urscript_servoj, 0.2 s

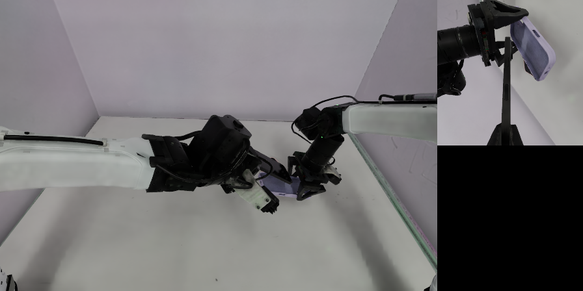R joints 22 113 84 -58 -14 107, 335 -220 73, -6 25 -97, 100 9 -3, 75. L joints -64 109 85 -9 -15 97, 282 -78 212, 59 -61 -53, -13 58 -80, 8. Camera -91 4 594, 76 0 -66, 2 -100 1
servoj([0.3845, 1.9753, 1.4590, -1.0104, -0.2468, 1.8702]) # right
rq_move(52) # right
servoj([-1.1178, 1.9104, 1.4832, -0.1652, -0.2584, 1.7006]) # left
rq_move(234) # left

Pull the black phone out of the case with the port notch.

servoj([0.3793, 1.9566, 1.4254, -0.9849, -0.2211, 1.8464]) # right
rq_move(161) # right
servoj([-1.1129, 1.8393, 1.3438, -0.0675, -0.2617, 1.6780]) # left
rq_move(255) # left
